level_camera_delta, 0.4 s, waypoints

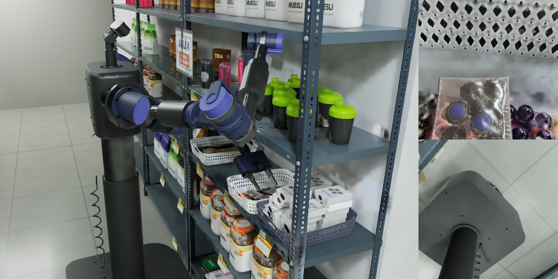R 121 449 1247, -2 100 2, -38 1 -92, 90. L 249 788 1578, 43 52 -74, -86 -1 -51, 84. Camera 876, 0 34 94, 100 0 0

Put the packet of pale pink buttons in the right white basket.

R500500500 L483470505491497494506
